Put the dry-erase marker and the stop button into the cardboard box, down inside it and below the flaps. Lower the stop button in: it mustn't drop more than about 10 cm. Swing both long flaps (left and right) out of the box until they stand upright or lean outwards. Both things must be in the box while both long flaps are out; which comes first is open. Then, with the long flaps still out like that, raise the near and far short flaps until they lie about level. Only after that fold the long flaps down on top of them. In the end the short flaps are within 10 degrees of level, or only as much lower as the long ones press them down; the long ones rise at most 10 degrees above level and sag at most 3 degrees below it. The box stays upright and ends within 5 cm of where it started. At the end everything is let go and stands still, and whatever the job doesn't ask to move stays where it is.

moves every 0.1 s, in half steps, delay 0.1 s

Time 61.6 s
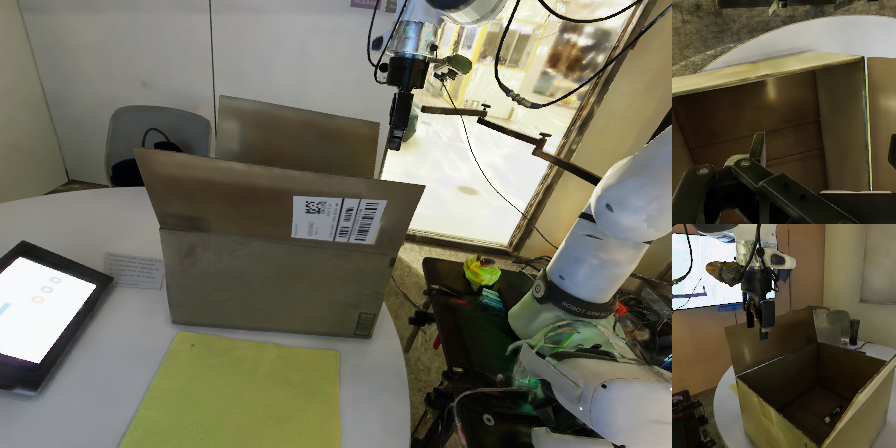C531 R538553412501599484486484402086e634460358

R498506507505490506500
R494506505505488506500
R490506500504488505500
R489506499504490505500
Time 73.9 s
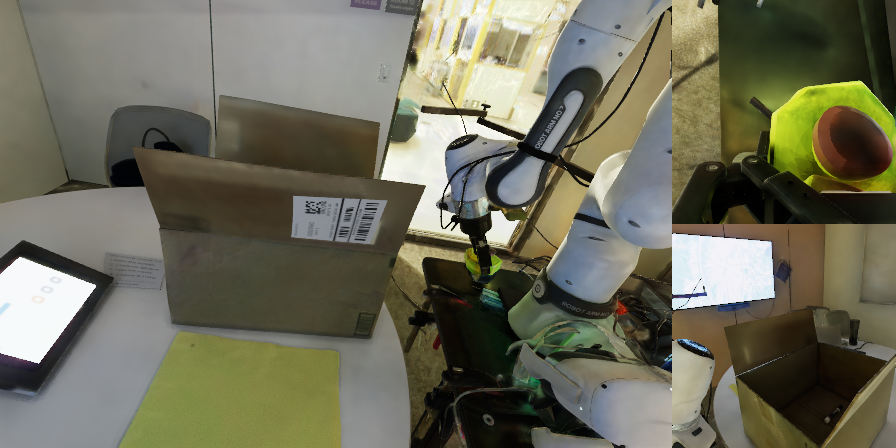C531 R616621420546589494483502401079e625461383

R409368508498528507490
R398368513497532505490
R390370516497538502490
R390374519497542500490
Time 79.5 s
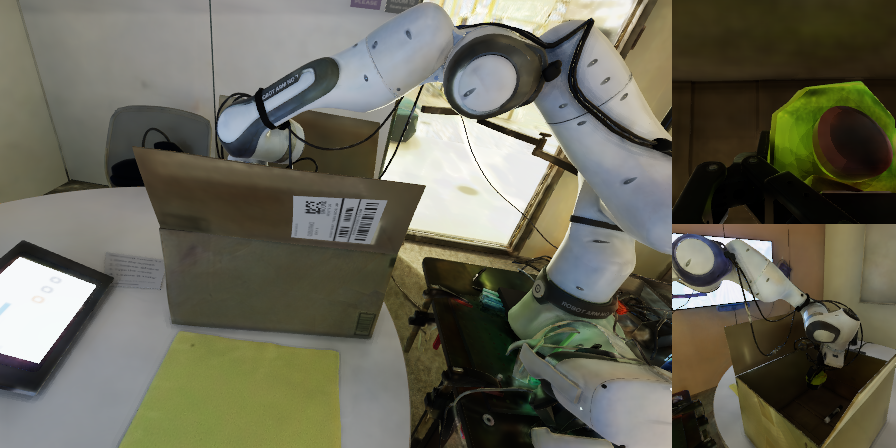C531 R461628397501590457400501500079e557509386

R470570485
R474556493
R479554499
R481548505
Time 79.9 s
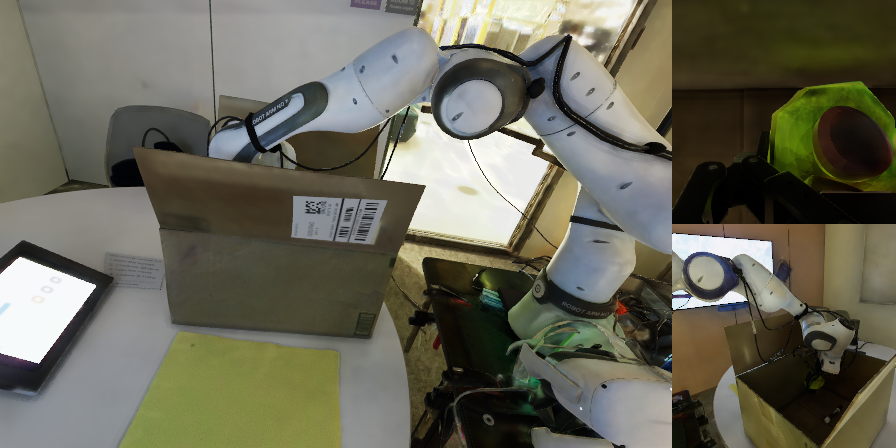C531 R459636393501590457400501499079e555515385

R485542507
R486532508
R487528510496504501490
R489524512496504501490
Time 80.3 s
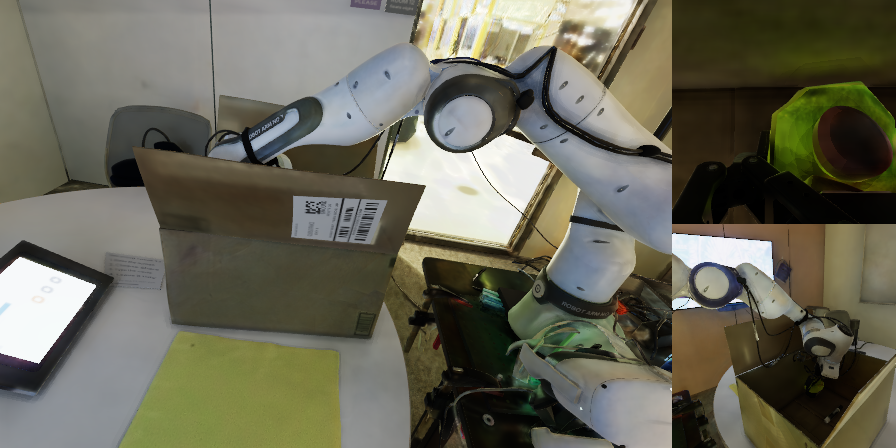C531 R458642392501591457400501499079e553520385

R490522510496504501490
R493522511496504501490
R493522511496504501490
R493522511497506502490
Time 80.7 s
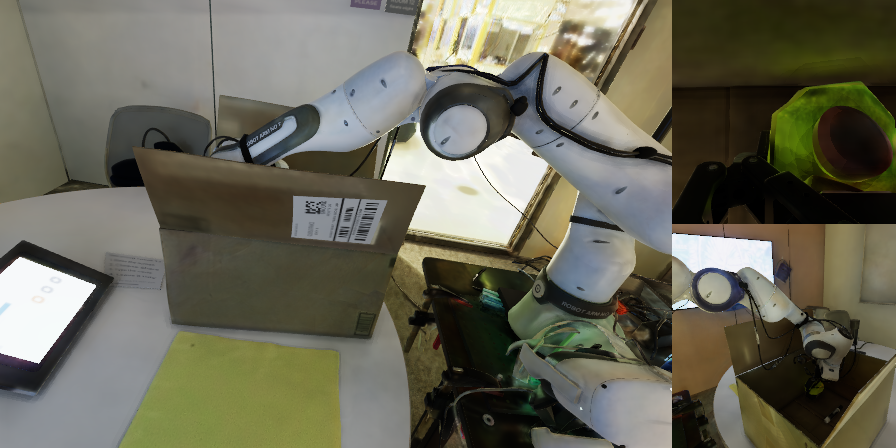C531 R457645392501590457400501499079e553523385

R493520511497506502490
R494514512497504502490
R494508512
R493504513
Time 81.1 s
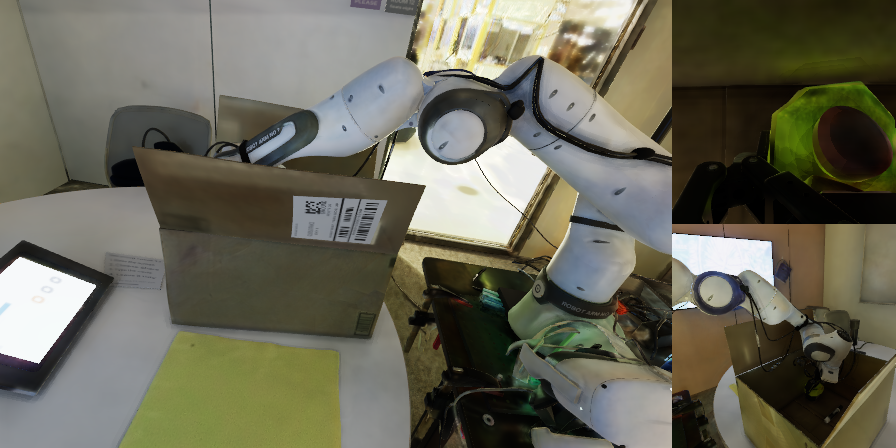C531 R457647392501591458400501500079e552524385

R494502515
R496502514
R497504512
R499504508
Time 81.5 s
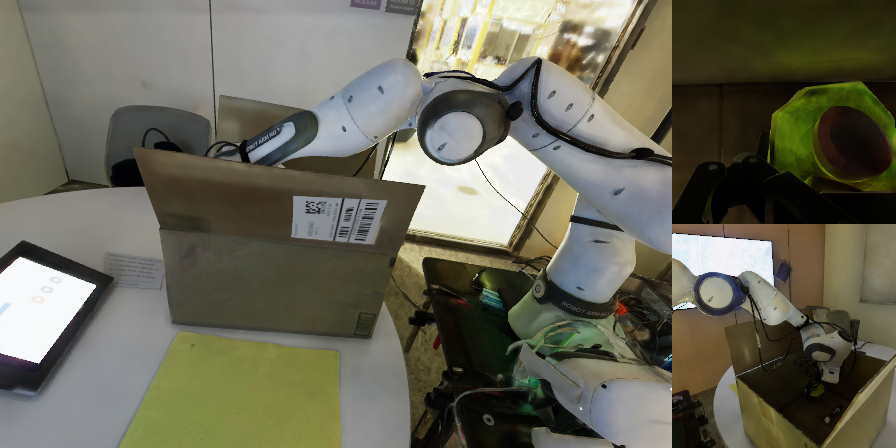C531 R457647392500590457400500500079e552525385

R498502504
hold
R499498496
R501498494
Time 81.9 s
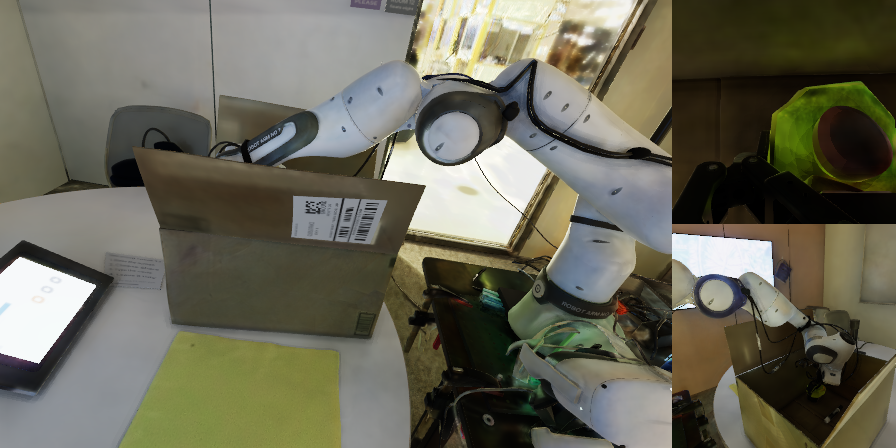C531 R456648394499590456400500502079e552526387

R503498498
hold
hold
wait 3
R504498502500500500514
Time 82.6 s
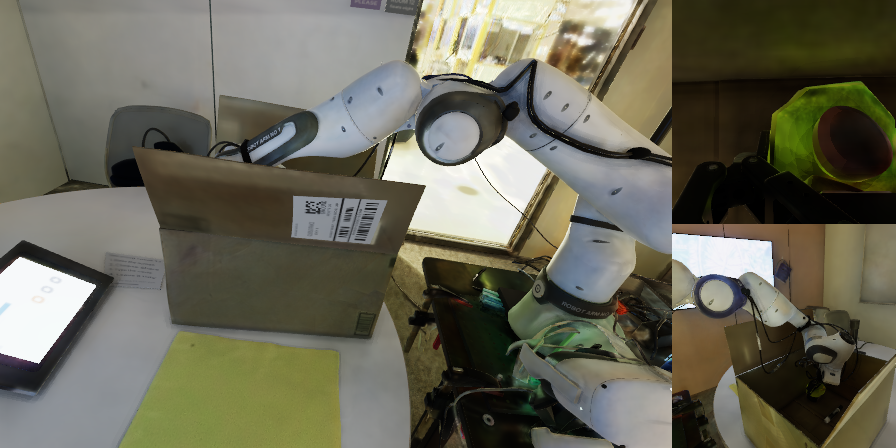C531 R456648393499590456400500502079e552526387

R504496502500500500508
R504496502500500500508
R504496502
R505492506
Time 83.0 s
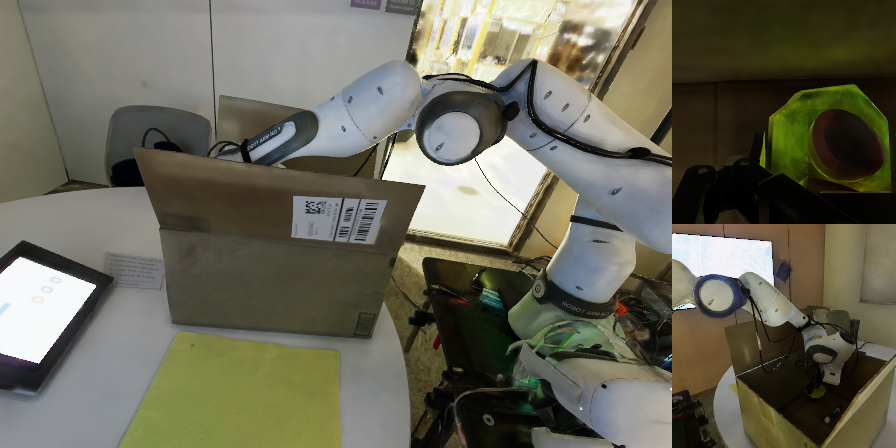C531 R456647393499590456400499502087e552526387

R506488508
R508470517
R509452521
R511432530
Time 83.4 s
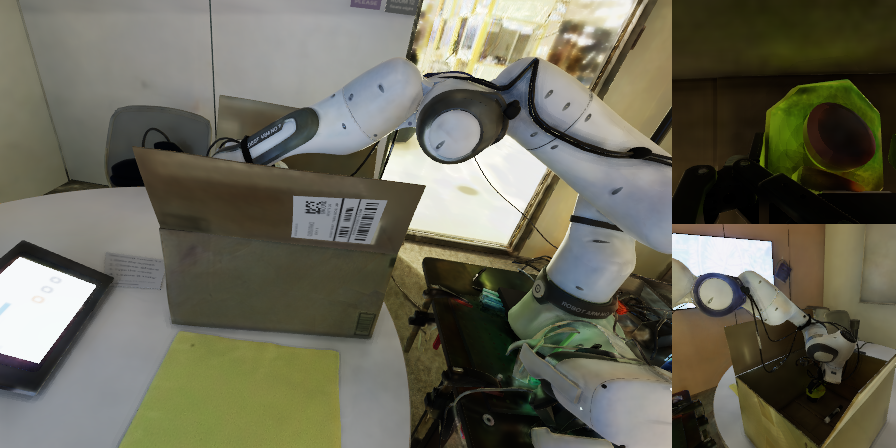C531 R455644395498590457400499502087e553524387

R513416536
R519408536499500508500
R523406533501500517500
R533404522502500532500
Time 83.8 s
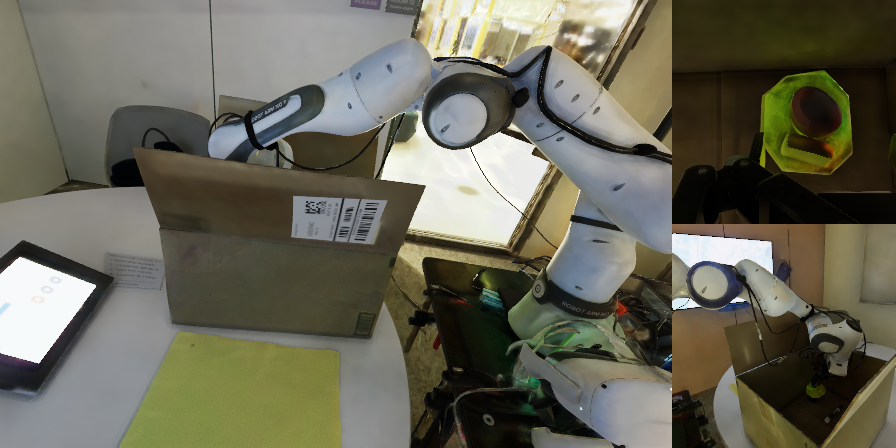C531 R454632401495590456400495502087e556516388

R537402514502502542500
R545402505503502549500
R551398500504502550500
R556398499506502552500
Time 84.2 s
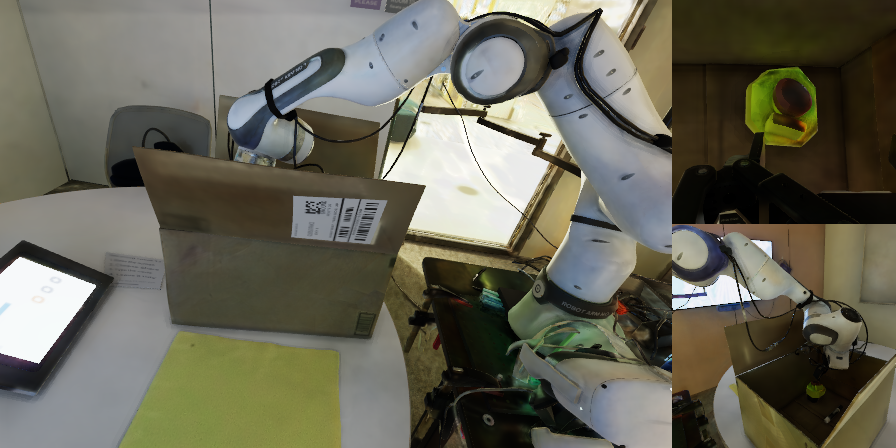C531 R454619405476587457403475504087e562502389

R555396502506502552500
R555398505508502552500
R552400507508502552500
R543412509510502551500
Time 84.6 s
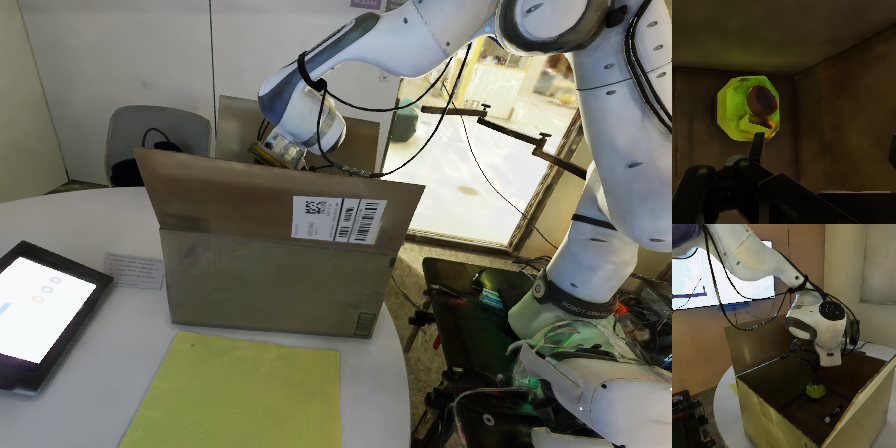C531 R458602406448575459416446506087e575485390

R533424509510500551500
R519448511513500551500
R507468512513502551500
R492494512513502551500
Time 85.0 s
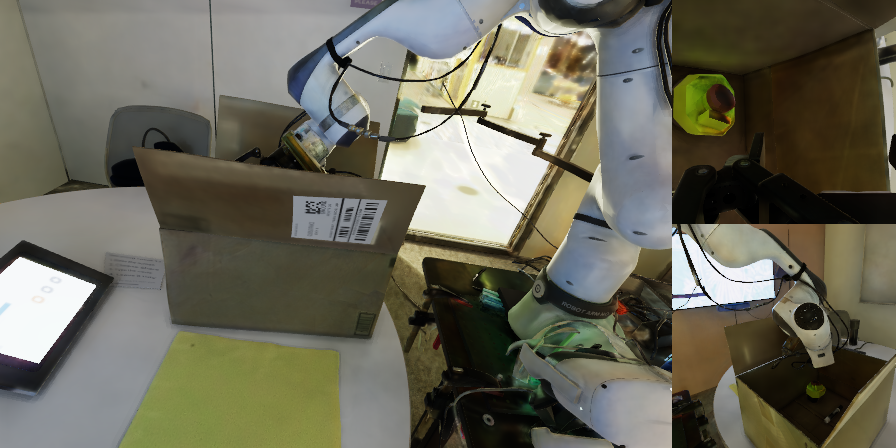C531 R460592408431561462432427506087e582479392

R477514510510500551500
R459538510508498552500
R443562512508498552500
R452560513507498538500
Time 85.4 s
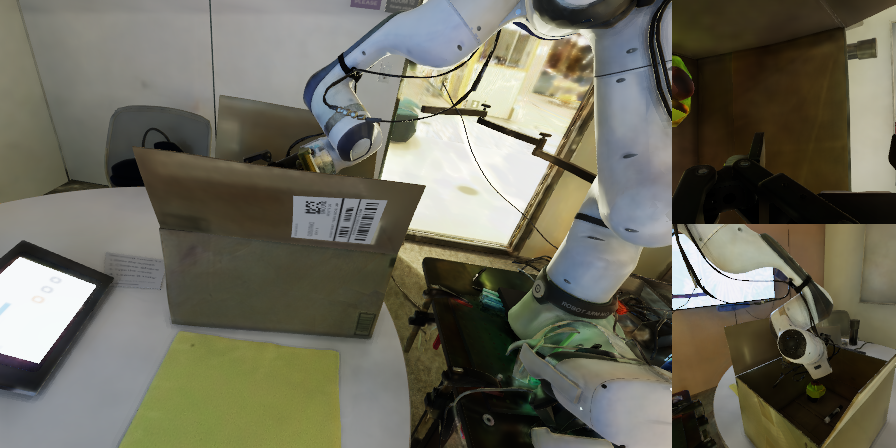C531 R457593409415539465457410502087e581482396

R443570515507498535500
R433570515507500535500
R430568512507500535500
R428578512506500536500
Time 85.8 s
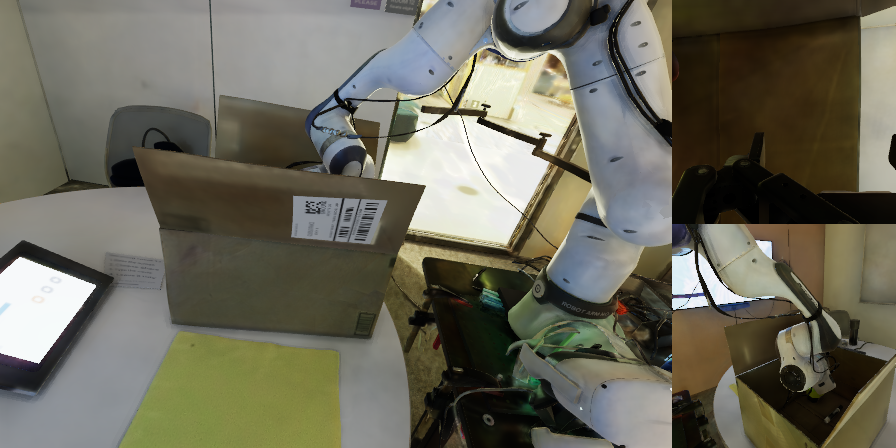C531 R452601410410527465472404499087e576491402

R427586515504500537500
R431584516505500535500
R433590518503502536500
R437588517503502536500
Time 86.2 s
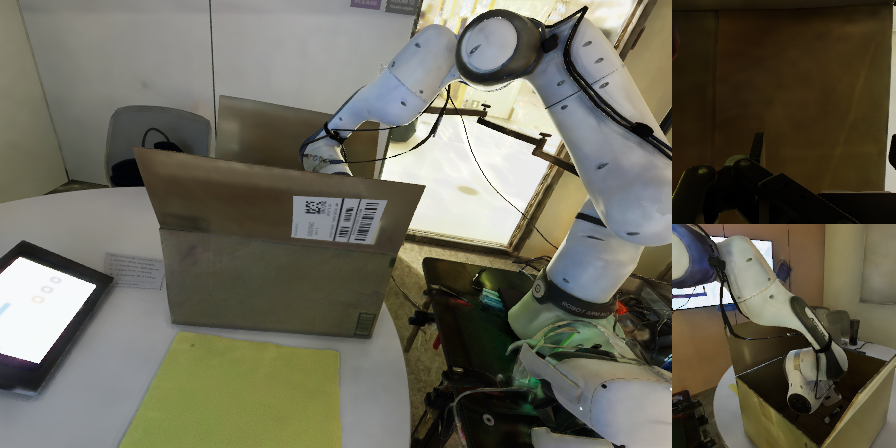C531 R444610410407512465489401496087e569505408

R448572516501502527500
R457570514499502524500
R463562511499502521500
R469550509498502517500
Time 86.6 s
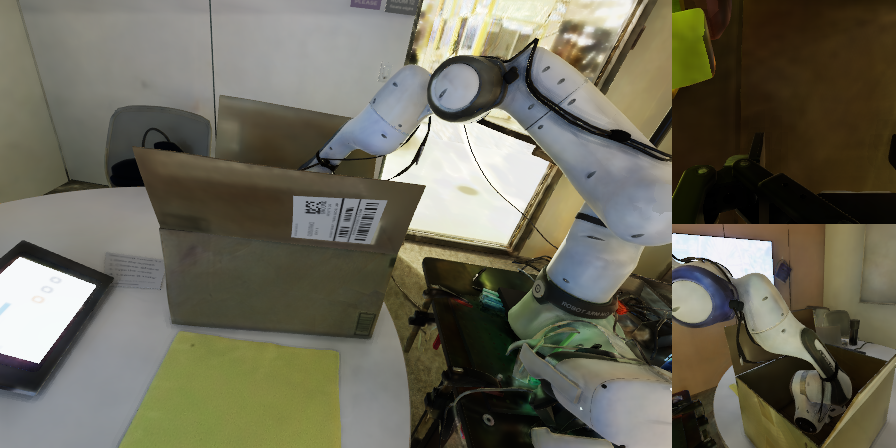C531 R439619411406499465503400496087e564521412

R468540508498502514500
R465530505499502508500
R463524502499502506500
R465518497
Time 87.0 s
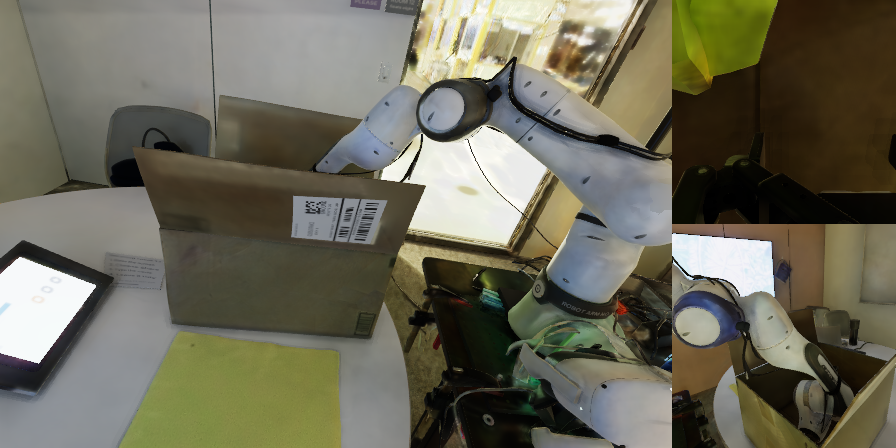C531 R436623412406493466509400496087e562530412

R466518496
R469520497
R470522498
R473524498
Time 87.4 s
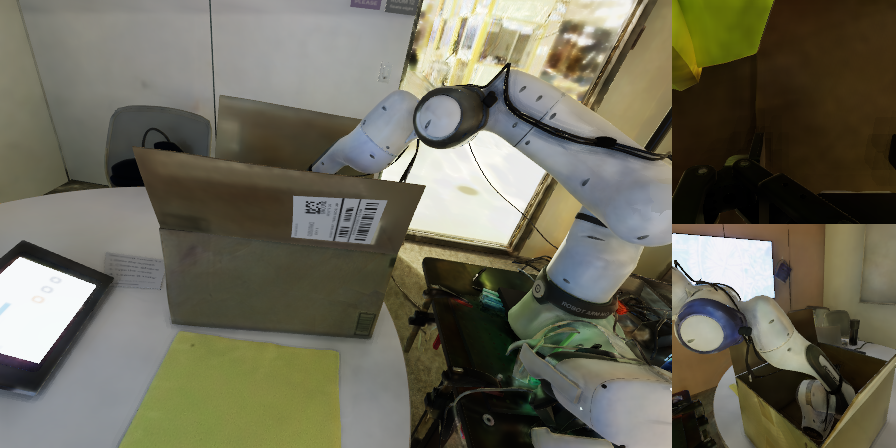C531 R432622412406491466512401495087e562533412

R479526499
R484526500
R487526500496500495500
R487524500496500495500
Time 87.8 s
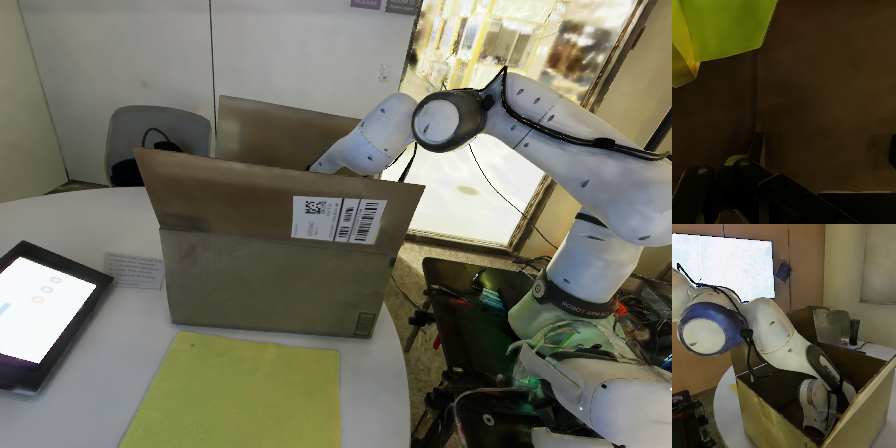C531 R430623412406491466512401495087e561535411

R489520499
R492514496
R498508497
hold
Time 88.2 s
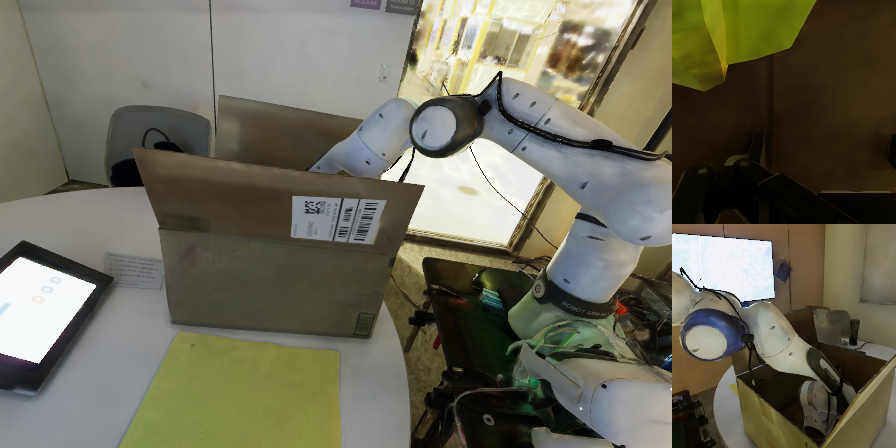C531 R429625412406491467511401496087e561537411

hold
R500496497
R500496497
R500496497
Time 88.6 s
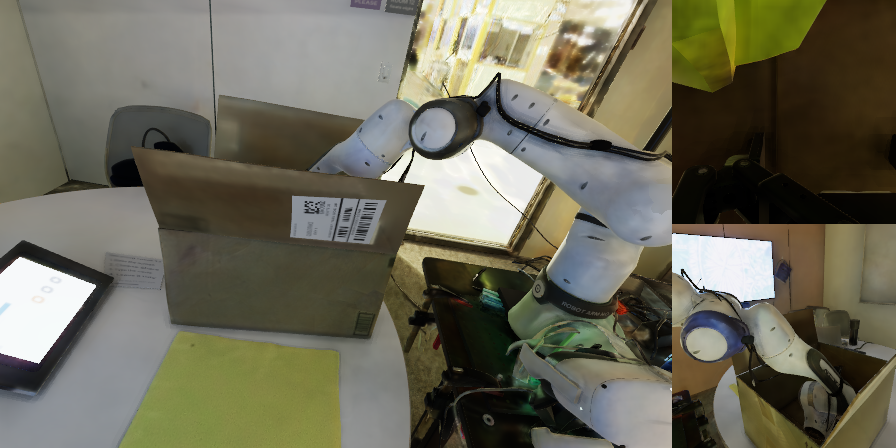C531 R429626412406491467510401497087e561538411

R500496497
R500496497
R502496499
R502496499
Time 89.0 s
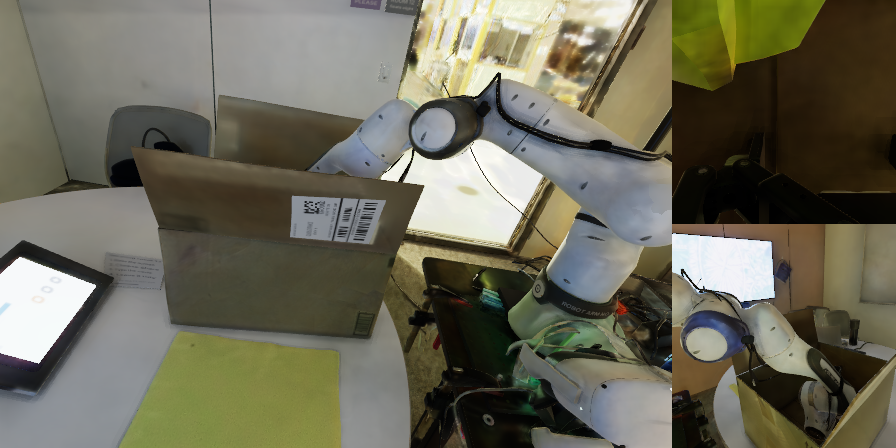C531 R429626412406492466510401496087e561537411

R502496499
R502494499
R502492499
R502484499
R502478499
R502470499
R502462499
R504458499
R506456498
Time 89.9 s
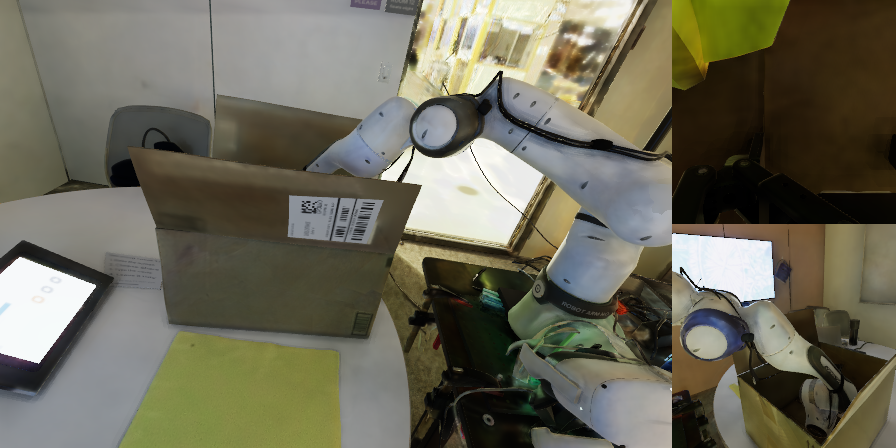C531 R428624412406492466510401496087e561536411

R513454497
R519450498
R528454500
R538458503
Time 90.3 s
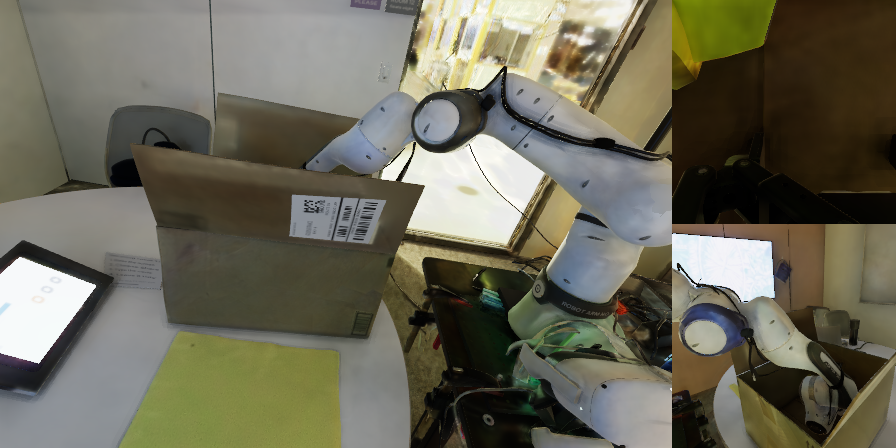C531 R428622411406493465509401496087e561533411

R549464504
R558466505
R563464506
R565460504501502507500
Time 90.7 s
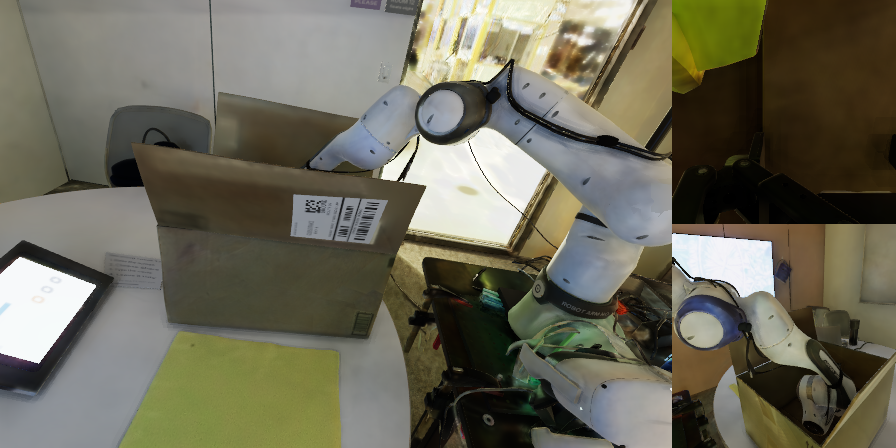C531 R433622411406495466506400497087e562530412

R562460504502502509500
R559462504502502509500
R545478502503502510500
R532494502503502510500
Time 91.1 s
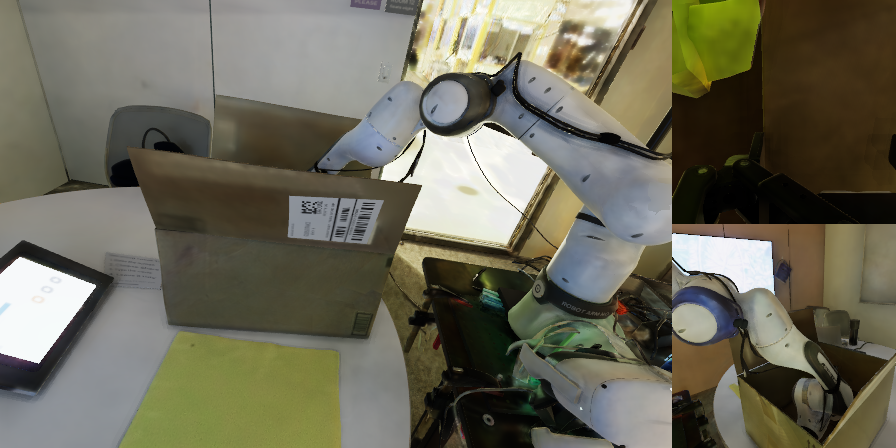C531 R438622412406495466506400498087e564527414

R524510501503502510500
R518526501503502508500
R507526502503502508500
R492522503503502508500
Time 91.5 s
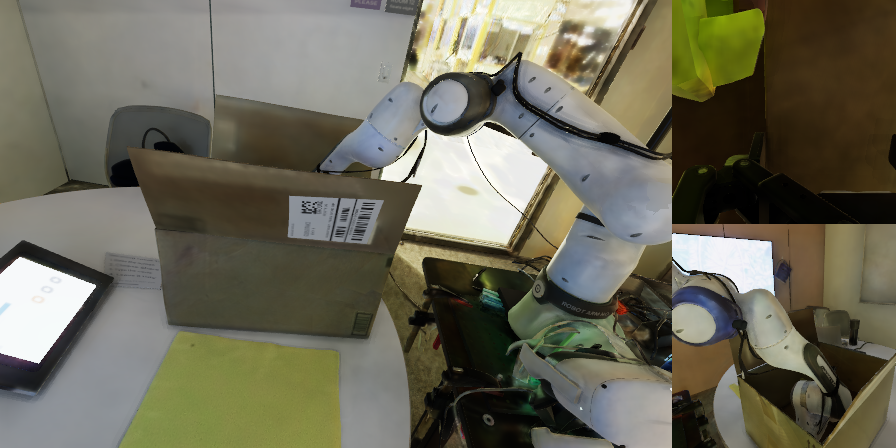C531 R440624411406494466507400498087e564528414

R481514505503502508500
R475508504505502506500
R477506503504502505500
R485510504
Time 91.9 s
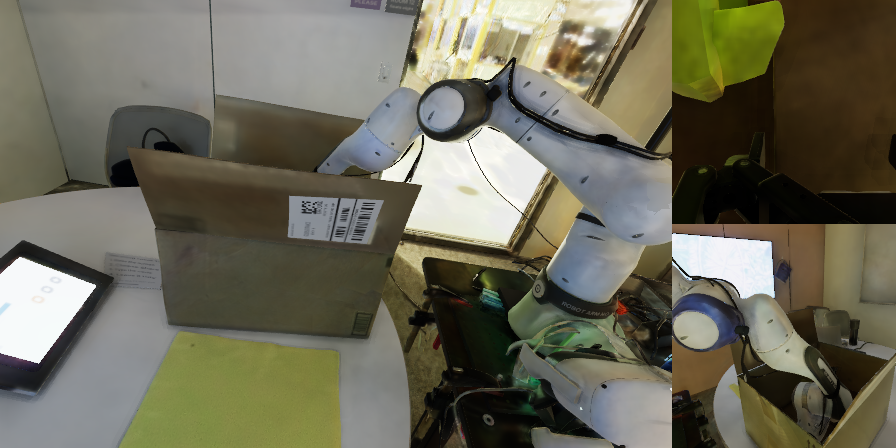C531 R437623411406492465510401497087e563530414

R488512507
R486514508
R485514510
R483514508
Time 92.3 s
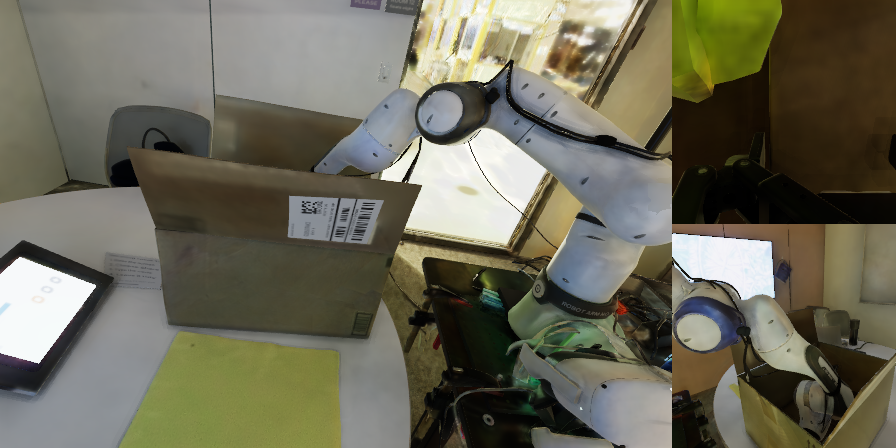C531 R434623411407491465510401496087e562531413

R488516507
R493516508
R497518510
R500516510
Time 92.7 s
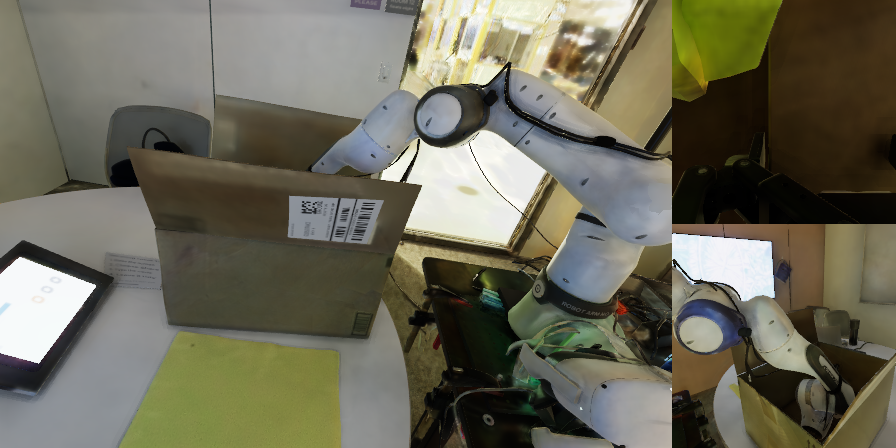C531 R433623410407491465511401496087e562532412

R502516509
R502516509
R502514509
R502510509
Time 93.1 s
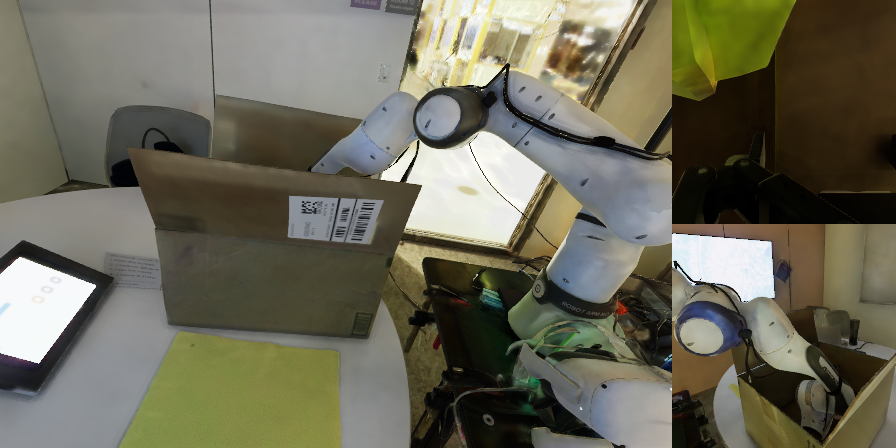C531 R433624411407492465510401496087e562533412

R501504507
R499500508
R499498506
R501498504
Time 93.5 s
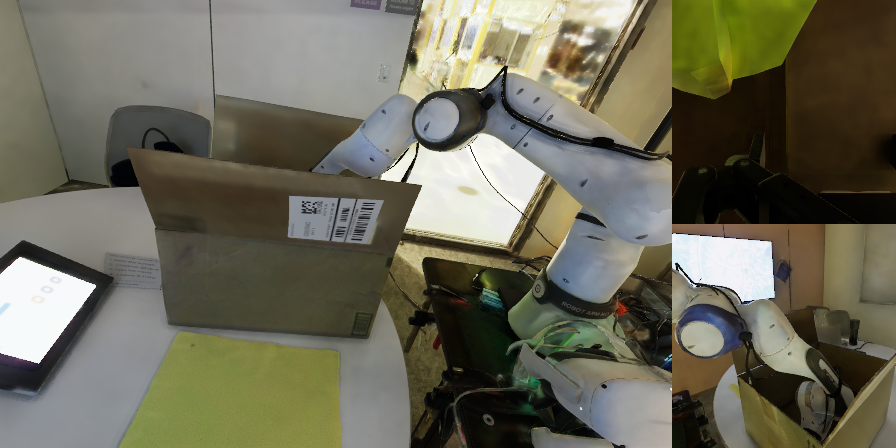C531 R433625411406492466510401497087e562534412

hold
hold
hold
hold
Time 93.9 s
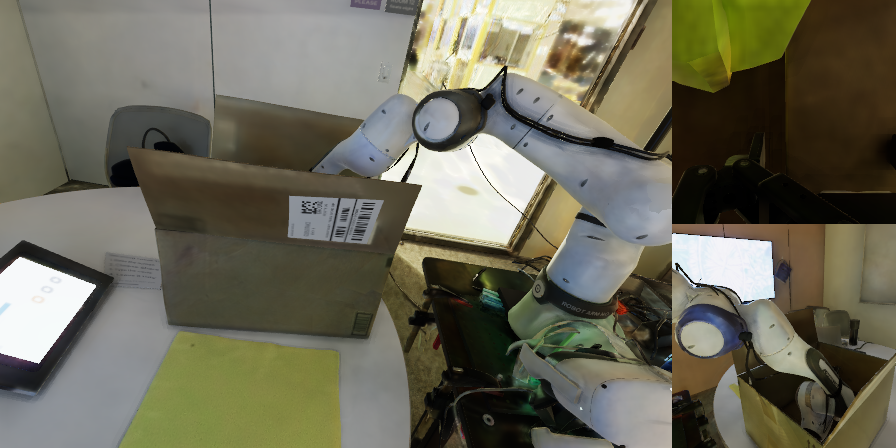C531 R433625412406492467510401497087e562534412

hold
R500494497
R500492497
R500484497
R499476496
R499464493
R498456491
R507456489
R513458487
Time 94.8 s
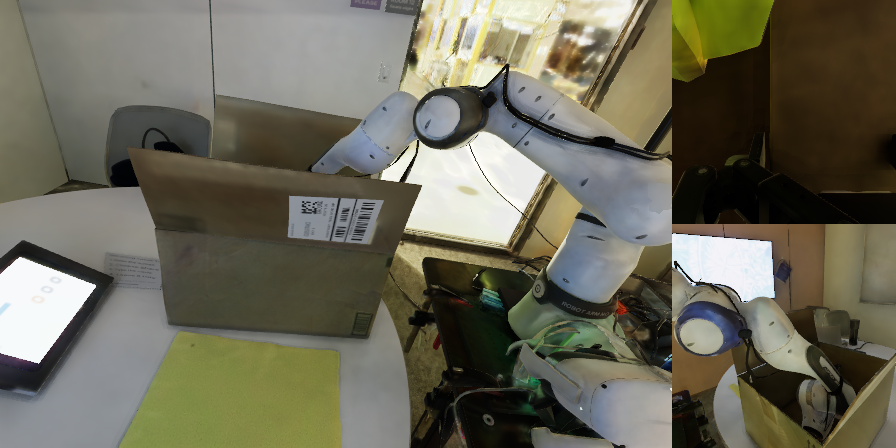C531 R432622413406491467511401496087e562533412

R527464486499498496500
R536460487
R544456488501496492500
R548454487503496488500
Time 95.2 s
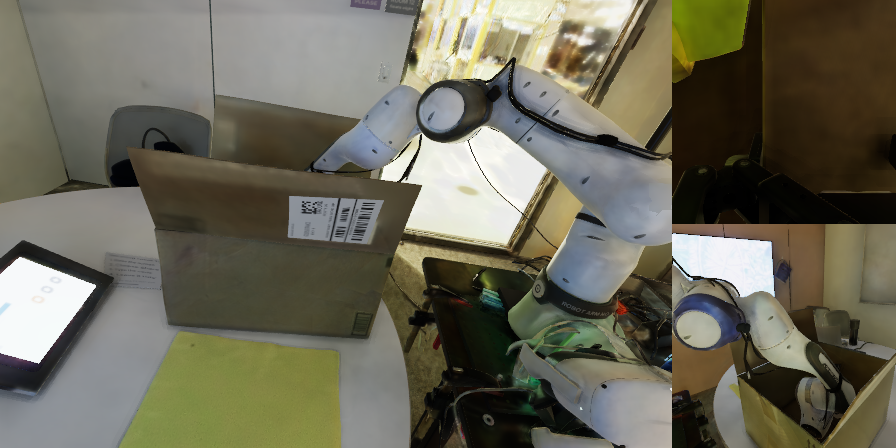C531 R434621413406493467508400496087e563528413

R553448486505496478500
R556444486508496471500
R558438487508494465500
R560432485507494464500
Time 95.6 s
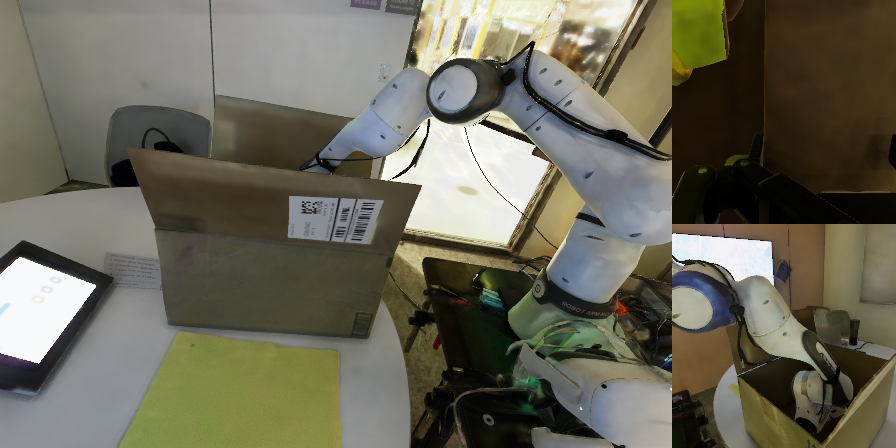C531 R440619413405506468496400494087e566518412

R560424485507494461500
R559420484509492460500
R558416479510492461500
R555412479510490461500
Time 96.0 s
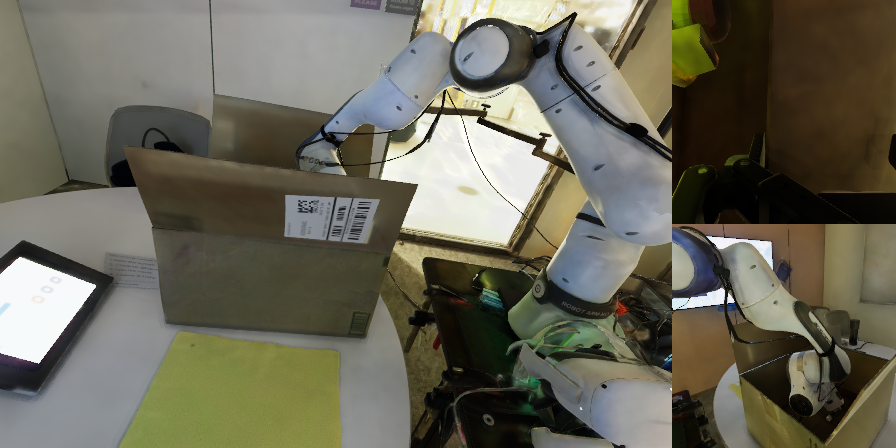C531 R446613413409525468476403490087e570503407

R554408475510486471500
R553406473511480481500
R552400472511476488500
R553400473513474490500
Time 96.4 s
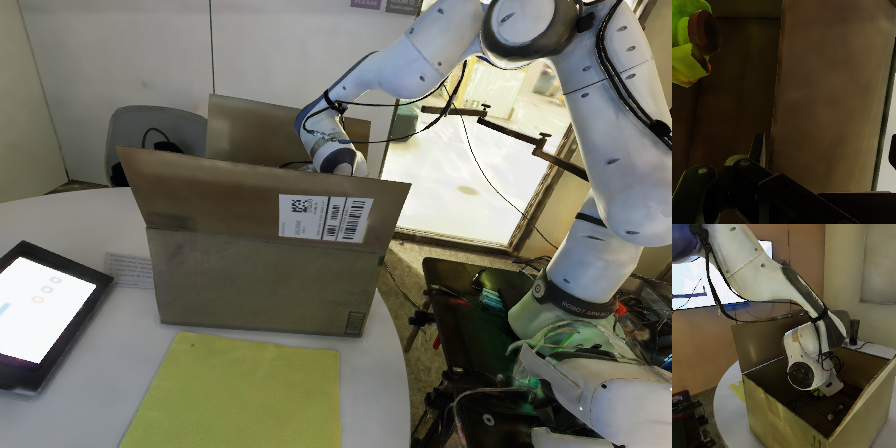C531 R451604412414537465467407484087e575492402

R546390471515470490500
R539380469515468490500
R521366468513466490500
R505358468509464493500
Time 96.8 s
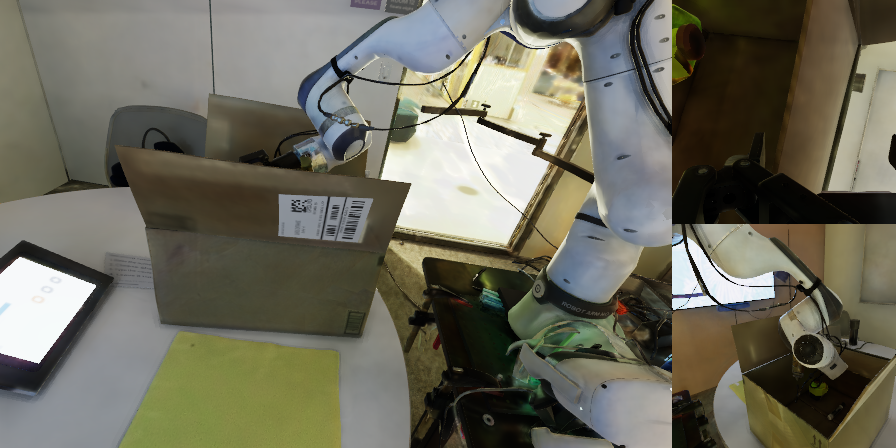C531 R455590411420543457466410473087e581483398

R483360475505464493500
R462368484505466493500
R437386489504466492500
R419400488504464492500
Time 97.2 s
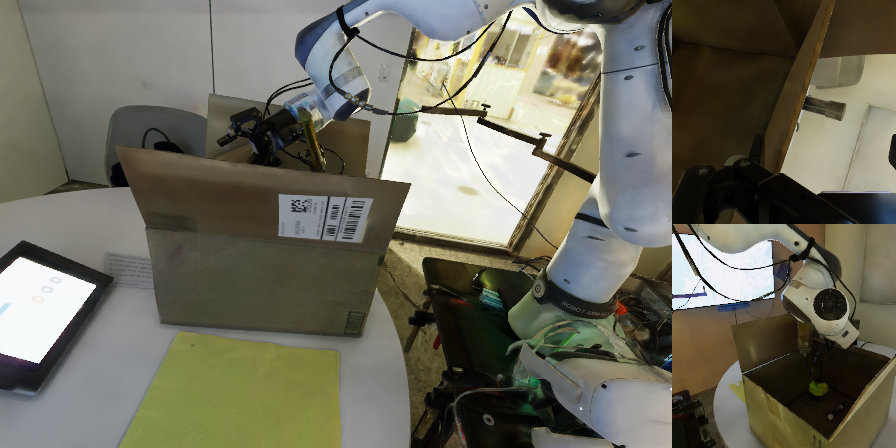C531 R451568409429546447469412465087e585478394

R423434490502470493500
R434466494501478494500
R449494497501482494500
R463506499501486494500
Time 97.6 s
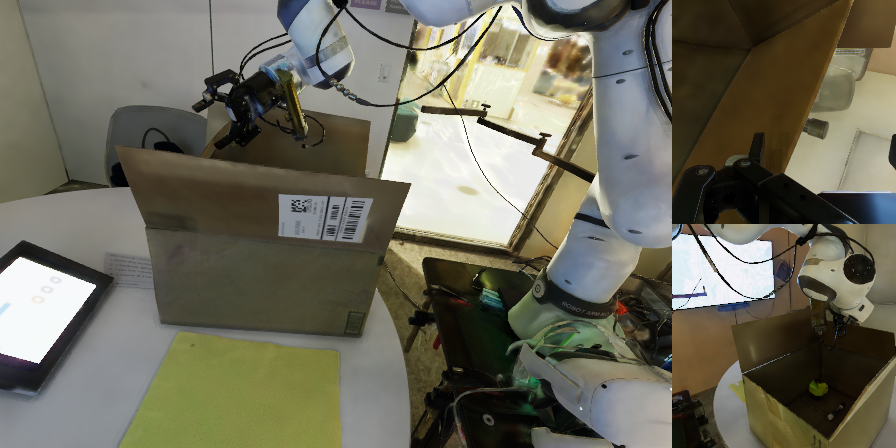C531 R442555407436548440472413460087e582481395

R472506500502488496500
R476502499503488495500
R480500498503488495500
R480498498503490495500
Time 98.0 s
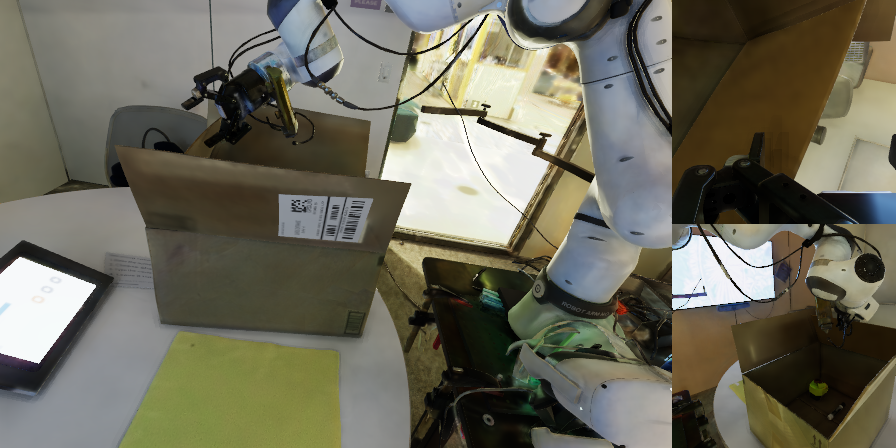C531 R437555407439548437474413459087e578485397

R483500498502490496500
R490502497502492496500
R496504498501492494500
R499506498502494493500
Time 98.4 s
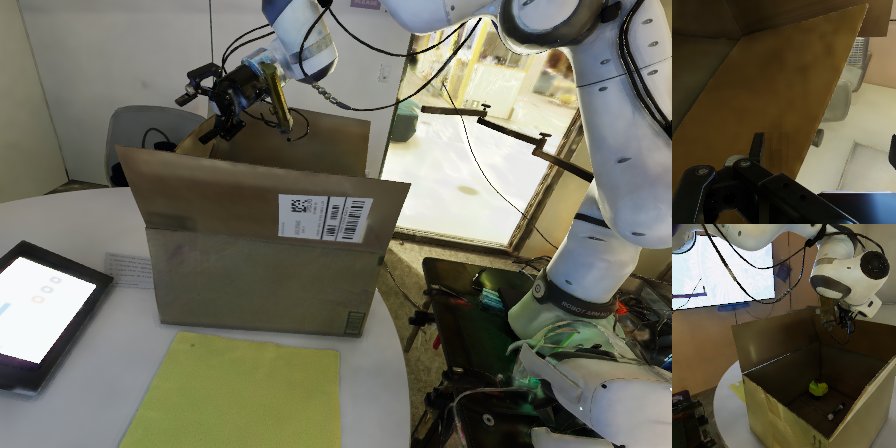C531 R435554407440548436474413459087e576487397

R502508499502494493500
R502508499503494495500
R502508499502494496500
R502506499
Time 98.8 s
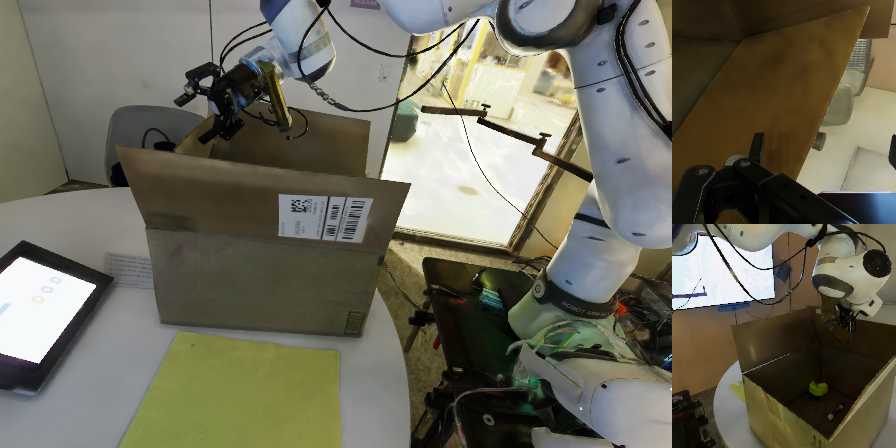C531 R435554407442549436474413458087e576488398

hold
hold
hold
hold
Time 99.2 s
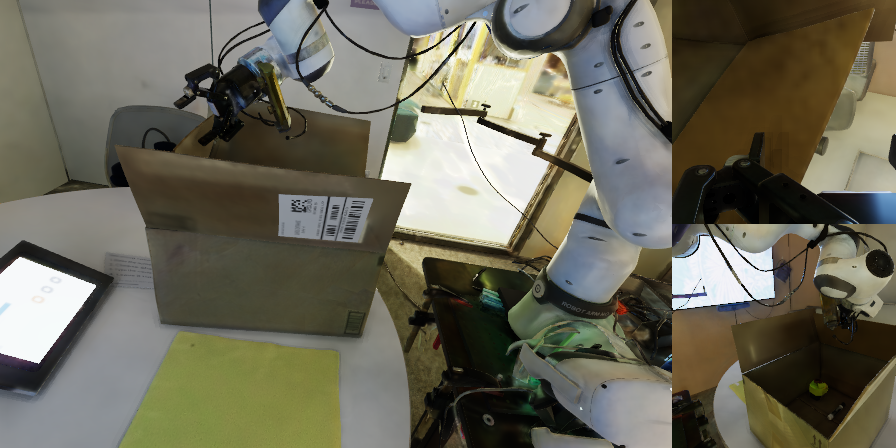C531 R435555407443550435473414457087e575489398

hold
R510500497502498499500
R518502493502494499500
R541508488505484496500
R562510481509476495500
R582512478513468494500
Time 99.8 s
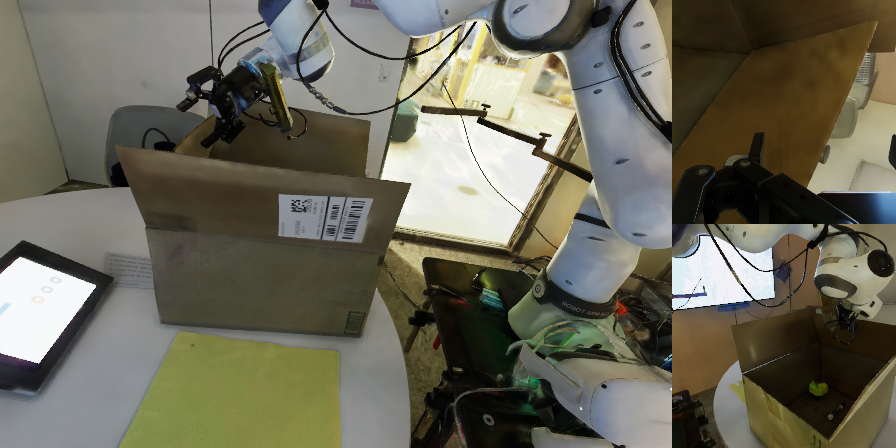C531 R438556406447552433474415455087e575489398

R595512475515462496500
R585506478512466498500
R592510478512466498500
R600514474512462498500
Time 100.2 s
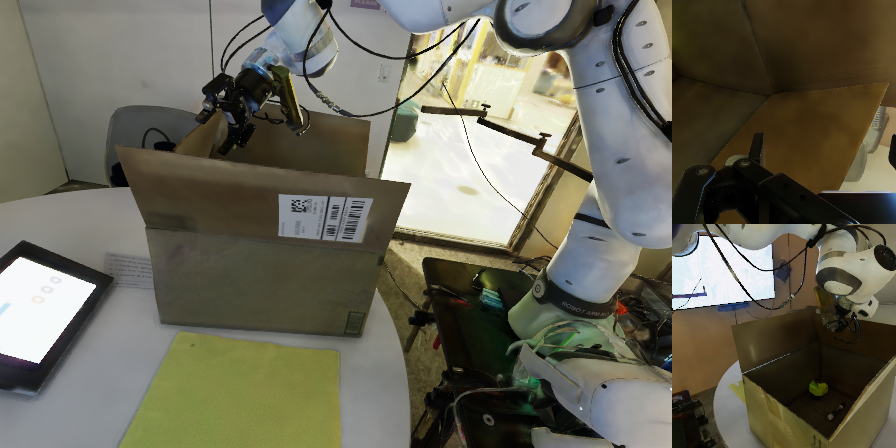C531 R449559403464559428478419445087e576487398

R591512476510468500500
R594516476509466498500
R599518477508464497500
R589516480506466498500
